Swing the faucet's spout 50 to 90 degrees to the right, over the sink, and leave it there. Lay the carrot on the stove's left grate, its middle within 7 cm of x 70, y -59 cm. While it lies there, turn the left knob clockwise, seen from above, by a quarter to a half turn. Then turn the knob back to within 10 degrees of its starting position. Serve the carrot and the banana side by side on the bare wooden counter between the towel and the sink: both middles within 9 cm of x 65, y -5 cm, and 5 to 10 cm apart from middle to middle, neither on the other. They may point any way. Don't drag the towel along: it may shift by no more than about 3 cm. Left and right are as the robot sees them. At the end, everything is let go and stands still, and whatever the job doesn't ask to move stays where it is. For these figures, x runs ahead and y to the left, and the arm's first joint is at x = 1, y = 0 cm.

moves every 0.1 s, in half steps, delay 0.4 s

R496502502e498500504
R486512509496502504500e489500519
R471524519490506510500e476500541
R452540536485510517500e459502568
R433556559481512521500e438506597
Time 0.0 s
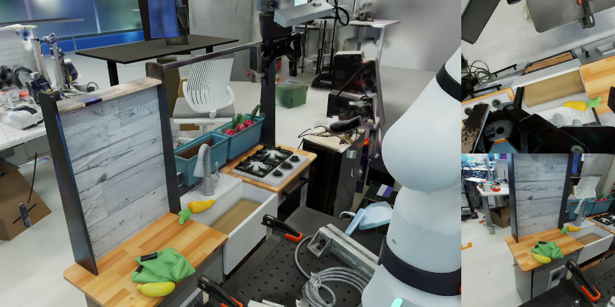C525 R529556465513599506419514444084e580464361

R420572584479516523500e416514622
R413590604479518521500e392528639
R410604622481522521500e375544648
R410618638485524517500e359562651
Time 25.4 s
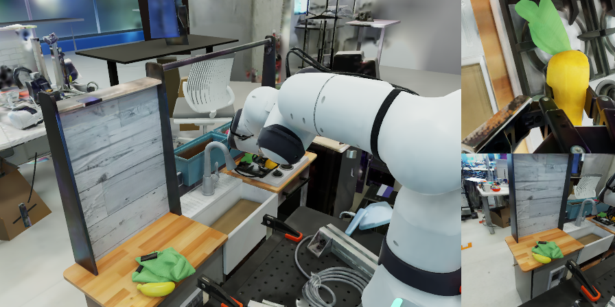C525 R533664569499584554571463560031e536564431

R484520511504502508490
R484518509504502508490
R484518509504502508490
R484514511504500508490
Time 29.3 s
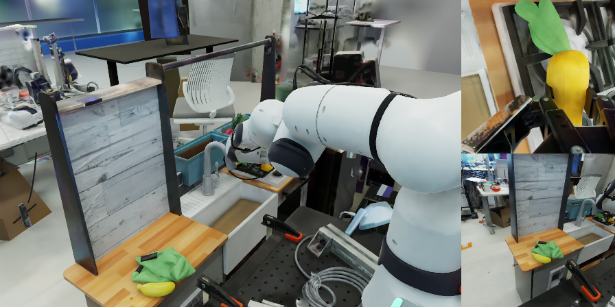C525 R530667572501582557571459557034e540571431

R494502502
R494500502
R496498502
hold
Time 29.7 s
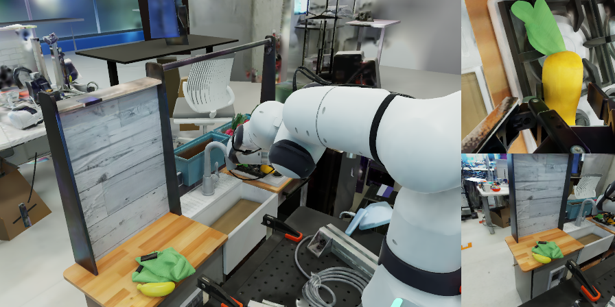C525 R531667572503582558571458557048e540572431

hold
hold
R502480496
R502458490
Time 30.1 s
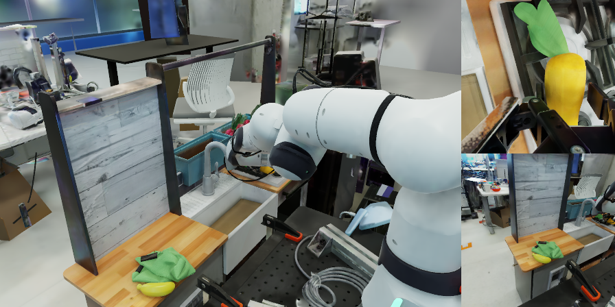C525 R530668572502581558571457556048e541572431

R503440484e450406502
R503428474e442382501
R514420465492498502468
R526420459490498502468
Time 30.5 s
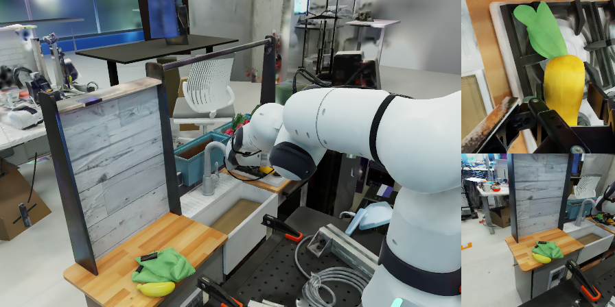C525 R530666573503580560571456556048e540570431

R520444457490498500471
R508472454488498501480
R494496454490496500489
R488508455490496500500
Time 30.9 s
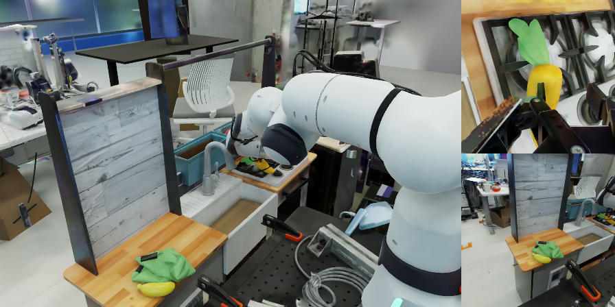C525 R533656575503578562571455554041e537563432

R486510461492496500500
R486506465492496500500
R493502470494498502500
R505502478
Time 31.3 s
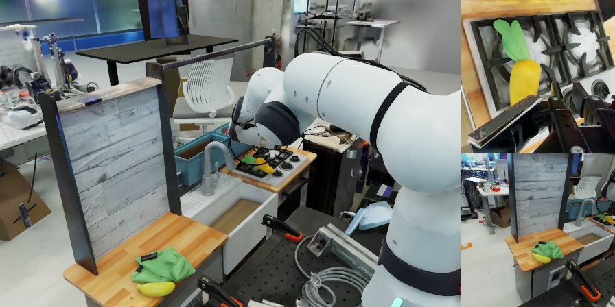C525 R536650574503579561571455554016e535554432

R515506485
R520508491
R516508497
R508506502
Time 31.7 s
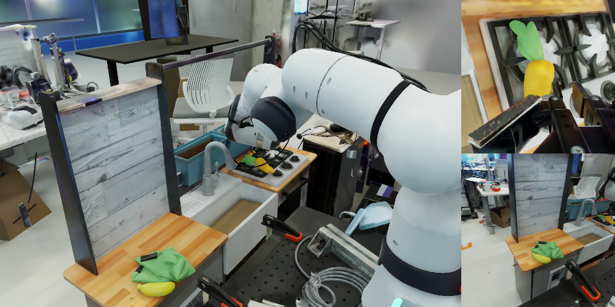C525 R532650571501580560571457556016e533551431

R502502504
R498500506
R498500506
R498500506
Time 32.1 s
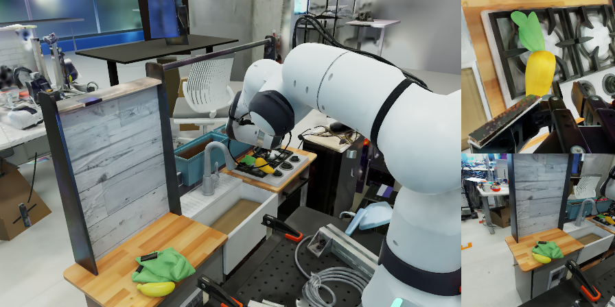C525 R535651569502581558571458557016e532549431

R498500506
R498500506
R498500506
R498500506
R498502506
R500502504
R500504504
R500506502
R500506502
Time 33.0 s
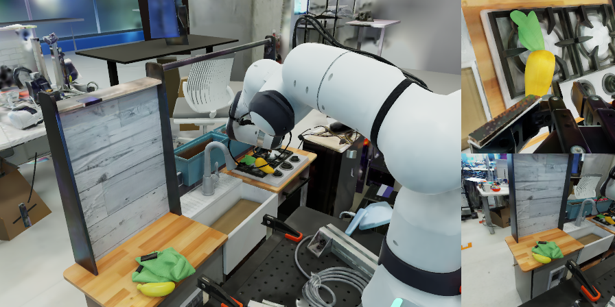C525 R535651569502581558571458556016e532549431

R500506500
hold
hold
hold
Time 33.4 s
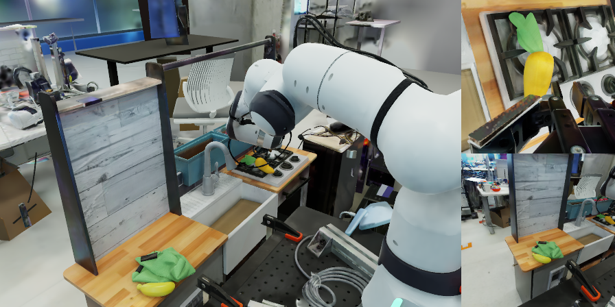C525 R535650569501581559571458556016e533549431

hold
hold
R502498500500500498500e498500500
R502498500500496496500e498500498
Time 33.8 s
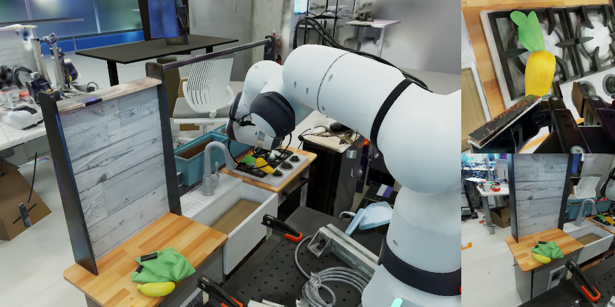C525 R535651569501581559571458557016e533550431

R502500500500494494500e498502498
R504500500500488490500e498502500
R506502500497482486500e500504500
R508502500497478482500e500504500
R510504500497474480500e500506500
R512506499495470476500e500508500
R512506499495466474500e500510500
R512508499493462470500e500510500
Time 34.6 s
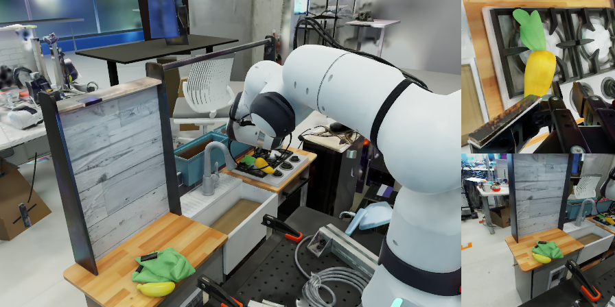C525 R535651569501581559566455560016e533550432

R510510498493458468500e500510498
R508510498490454466500e500510498
R510510496490450466500e500510498
R510510496490448464500e500510498
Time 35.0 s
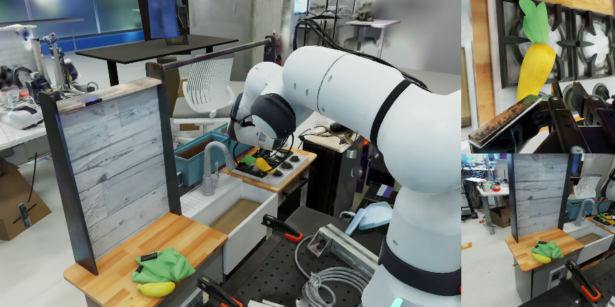C525 R536652570502581559552449569016e533551432

R510510496490444462500e498510498
R510510496490442460500e498512498
R510510496490440458500e498512498
R510510496490438458500e498512496
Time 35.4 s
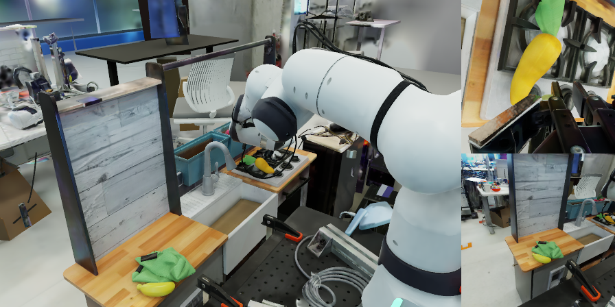C525 R538653570503582557523444579016e534552432

R510510494488436457500e496512496
R508508494488436457500e496512496
R508508494490434454500e496512496
R508506494490434456500e496512496
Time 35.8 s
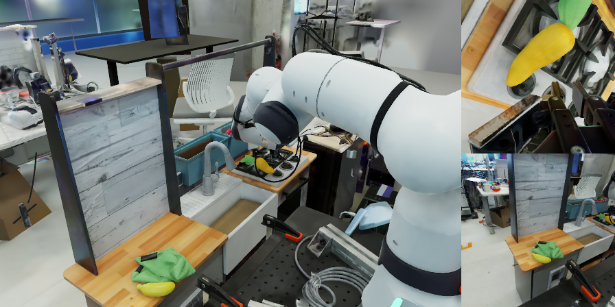C525 R540654570503583556493445583016e534553432

R508508494490432456500e496512496
R510506494488432457500e496512496
R510506496488432455500e496512496
R508504496490432454500e496512496
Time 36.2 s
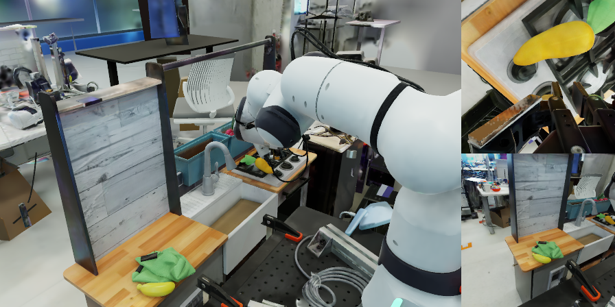C525 R542656570503584553453454575016e535555432

R508504496490430456500e496512496
R506504494490432456500e496510496
R508504494488432459500e496510496
R506502496490434458500e496510496
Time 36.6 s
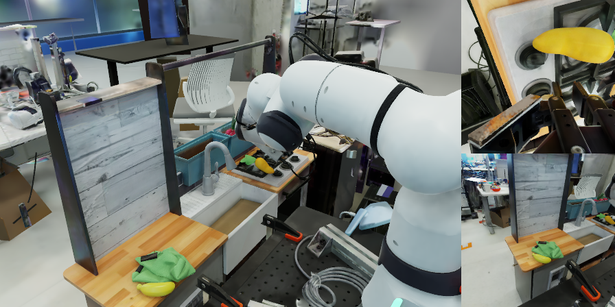C525 R544657569503586551426468559016e535557432

R506500496490436460500e496510496
R506500496490438462500e496510496
R506500496490440464500e496508496
R506498498490440464500e496508496
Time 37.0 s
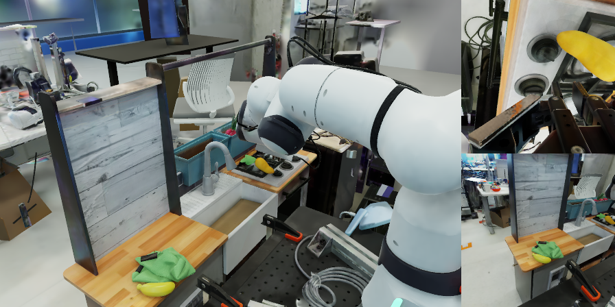C525 R545658569504587550406487531016e535558432

R504498498490444466500e496508496
R504496498493446468500e496508496
R502496498493450470500e494506496
R502496498493454472500e494506496
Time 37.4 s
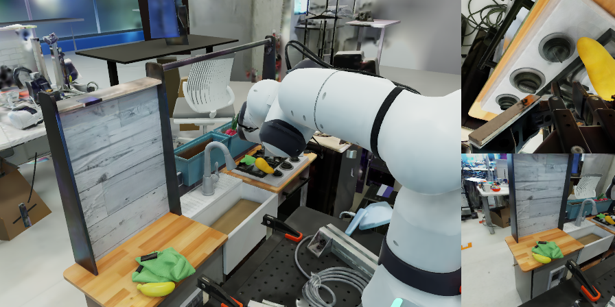C525 R545659569504588548400504501016e535559432

R502496498493458474500e494506496
R504494498493462476500e494504496
R504494498495466478500e494504496
R504494498495470482500e494502496
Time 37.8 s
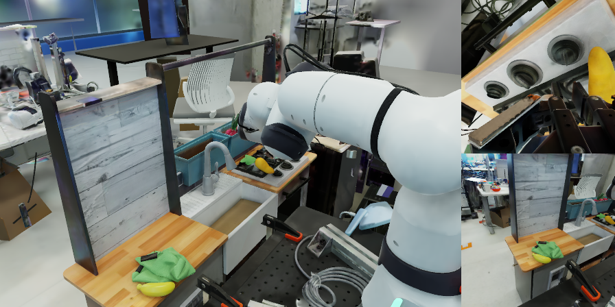C525 R546660569504588547405518475016e536561432

R502492498495474484500e494500496
R502492498495480488500e494500496
R502490498496486490500e494500496
R502490498496492492500e494498496
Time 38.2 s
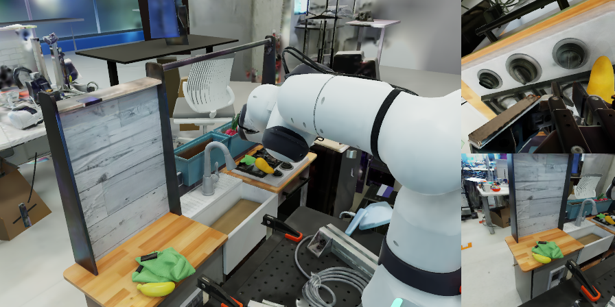C525 R546660569505589546414527457016e536562432

R502490498498494494500
R502490498498496494500
R502490498498498496500
R502492498
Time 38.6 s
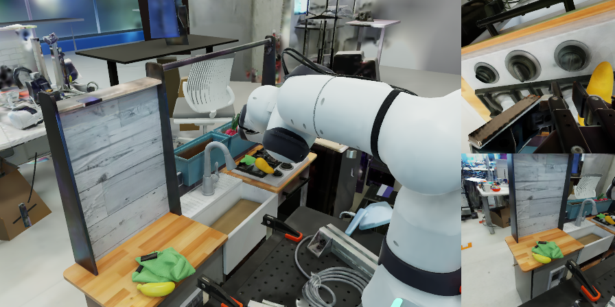C525 R546660569505589546418530450016e536562431

R502494498
R504496498
R504500496
R504500496
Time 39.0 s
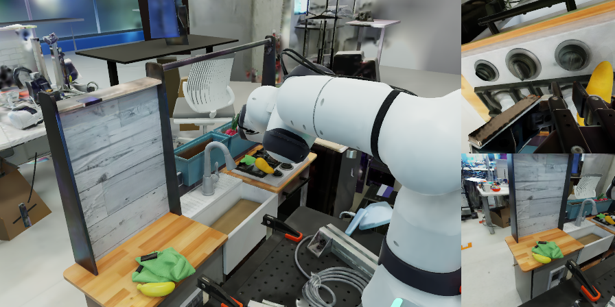C525 R546660569505589545420531449016e536562431

R502500496
R502500498
hold
hold
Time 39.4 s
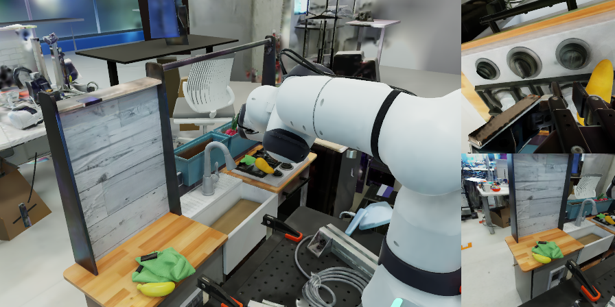C525 R546659569505589545420531448016e535562431

hold
hold
hold
R498520500e512514503
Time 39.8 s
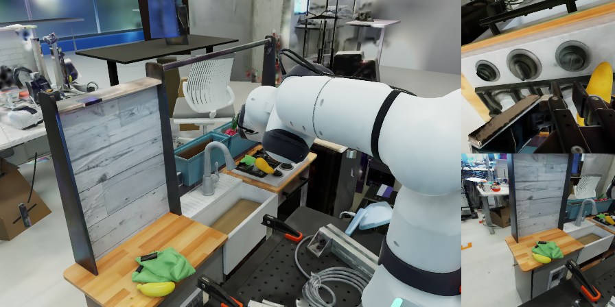C525 R547659568506589545420531449016e535562431

R498562500e536544508
R498582500e549558510
R496572502e549554510
R499548512
R497520518506496500500
R493504522506496502500
R493498522506498502500
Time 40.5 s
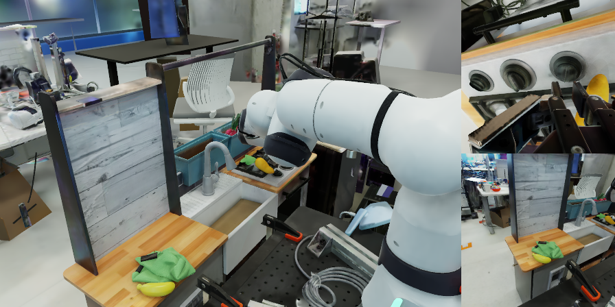C525 R547667566507590542419530449016e537565431

R495498520
R497502514
R498504508
R498506504
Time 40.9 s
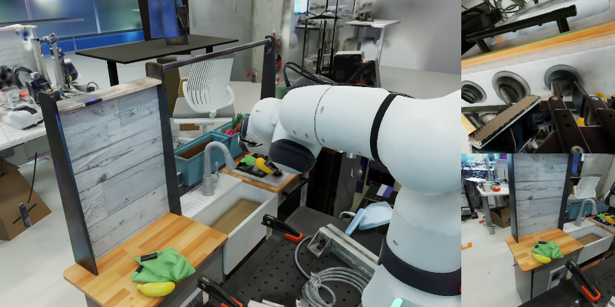C525 R547669566507590543420530449016e539568431

R498504500
hold
hold
hold
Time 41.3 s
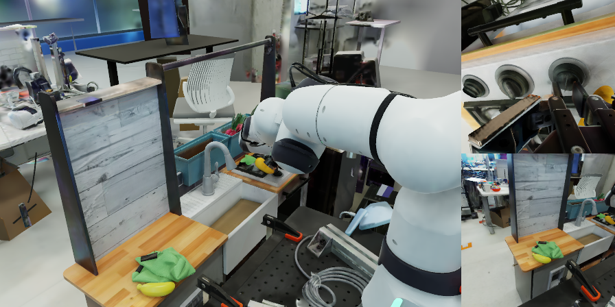C525 R547669568506589545420531449016e541569432

hold
hold
R502498498498500500491
R502498498498500500491
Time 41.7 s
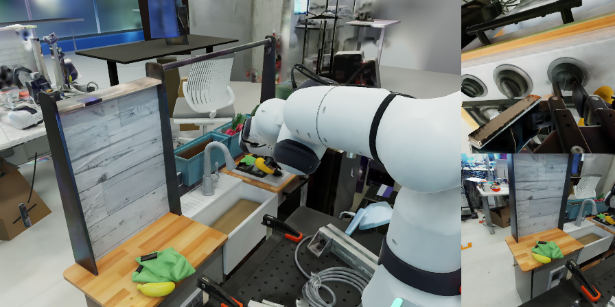C525 R546670568506589545420531449016e542570432

R502498498498500500493
hold
hold
hold
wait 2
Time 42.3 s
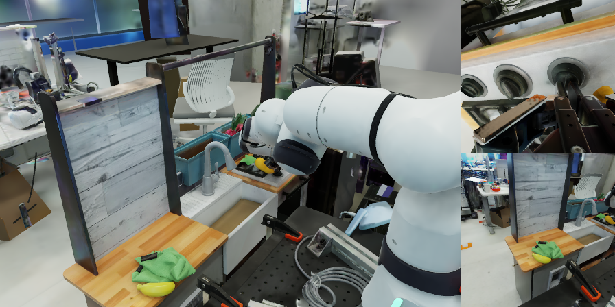C525 R546670568506589545420531449006e542569432

hold
hold
hold
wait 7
R498502500e498502498
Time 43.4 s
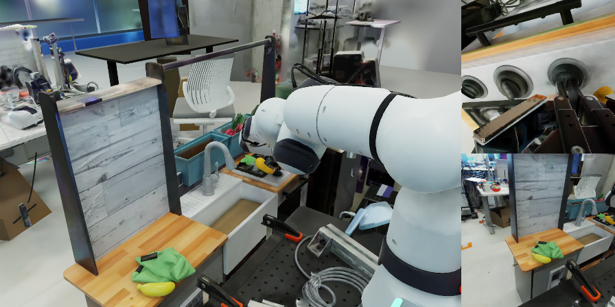C525 R547670568505589544420530449006e542569432

R498506500e502502500
R498506500e502504500
R498506500e502504500
R498506500
R498506500
R498506500
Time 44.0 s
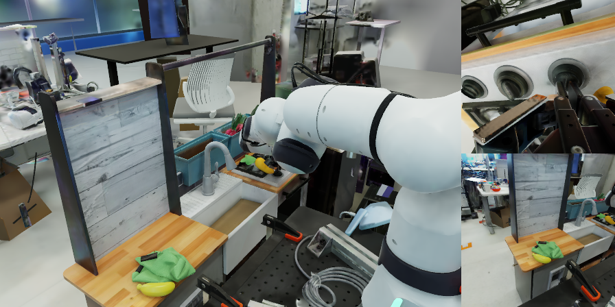C525 R547670568506590544420530449006e542569432

R498506500
R498506500
R498506500
R498506500
R498504502
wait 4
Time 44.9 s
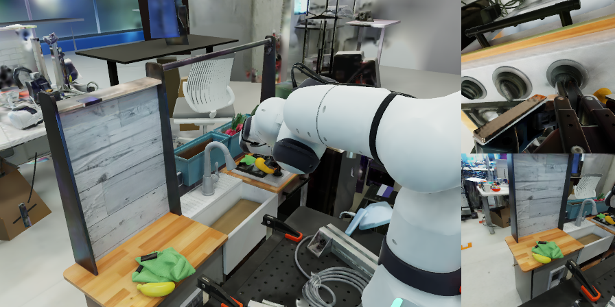C525 R546670568506590544420530448006e542569432

R498500504
R498500504
hold
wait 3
R502500500502500498490
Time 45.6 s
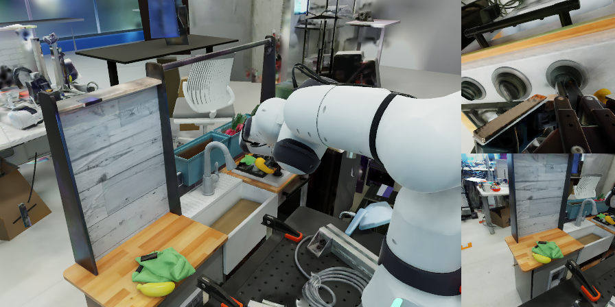C525 R546670568505590544420530449007e542569433

hold
hold
hold
hold
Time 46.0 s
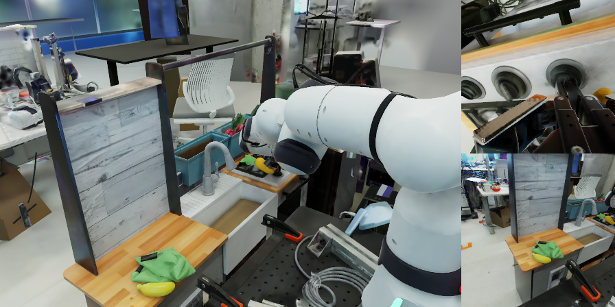C525 R546670568505590544420530449006e542570433

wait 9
Re496500498
R500502498500504502498e496500498
R500502498500510504498e496500498
R500502498500516506498e496500498
R502502496500524510498e498500498
R502502496501530512498e498500498
R502502496501536516498e498500498
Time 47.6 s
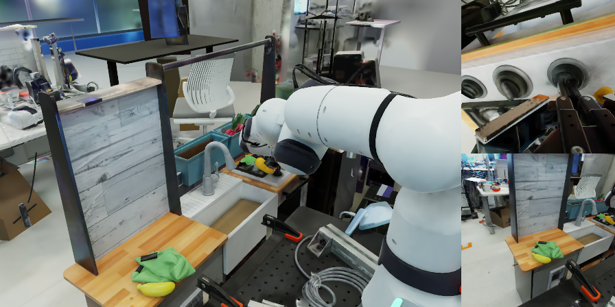C525 R546670568506589545419530450003e542570433

R502504496501540518499e498500498
R502504494501544520499e498500500
R502504494501550520499e498500500
R502506494501554522499e498500500
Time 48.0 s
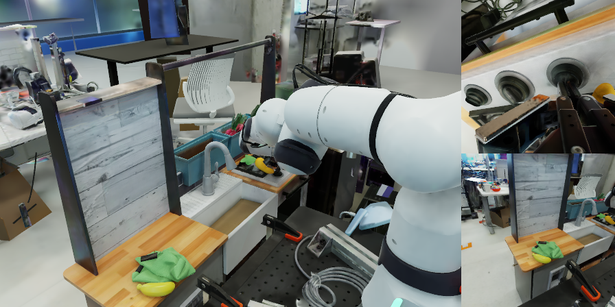C525 R546670568506589545412526460002e542570433

R500506494501556524499e498500500
R500506492503558526499e498500500
R500506492503560528499e500500500
R500508492503562528499e500500500
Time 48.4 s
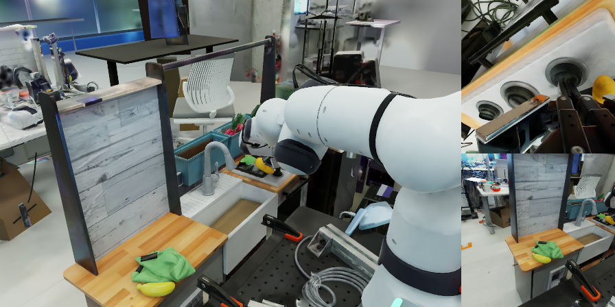C525 R546670568508589544403518481002e542570433

R500508492503564528499e500500500
R500508492503566530499e500500500
R500508492505564530499e500500500
R500508494505564530499e500500500
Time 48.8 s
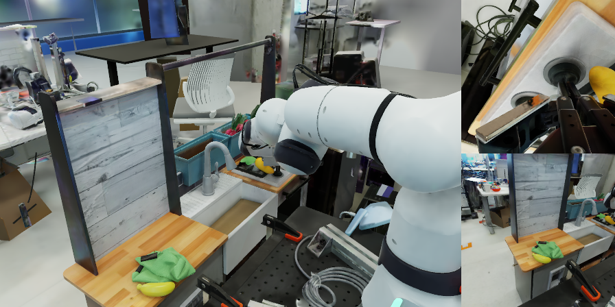C525 R547670568510589544401506510002e542570433

R500508494505564530499e502500500
R500508494505562528499e502500502
R500508494505560528499e502500502
R500508494505556528499e502500502
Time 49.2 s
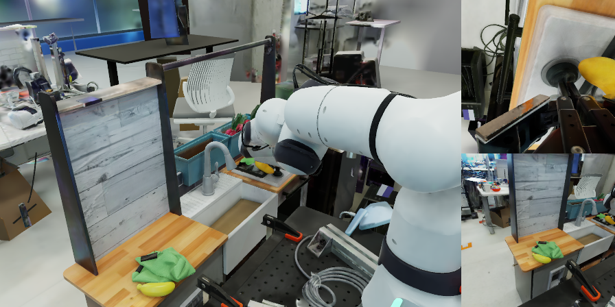C525 R547670568512589544409492541002e542570433

R500508496505552526499e504500502
R500506496505550524499e504500502
R500506496505546522499e504500502
R500506498505540522499e504500502
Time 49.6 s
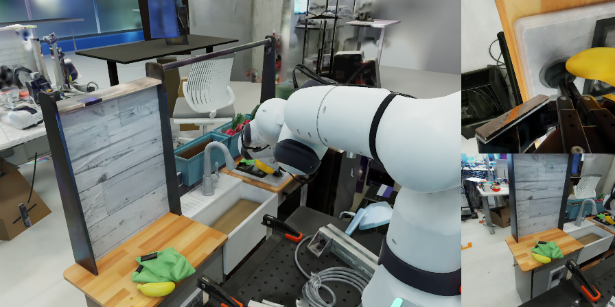C525 R547670568514589544430478568002e542570433

R500506498505536518499e504500502
R500506498503530516499e504500502
R500506498503524514499e504500502
R500506498500516510499e506500502
